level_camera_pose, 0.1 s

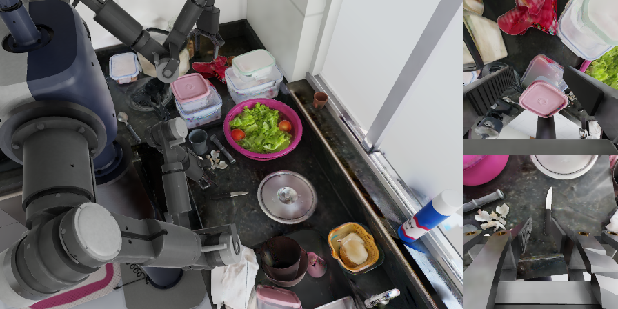R -66 972 571, 43 90 11, 22 1 -97, 33. L -100 807 1061, -8 100 -2, 86 6 -50, 74. Camera 1068, 0 82 58, 100 0 0
R483743393543590511522501403033 L475702515492600498586506450074

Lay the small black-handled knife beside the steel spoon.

R484750390546589505509501400034
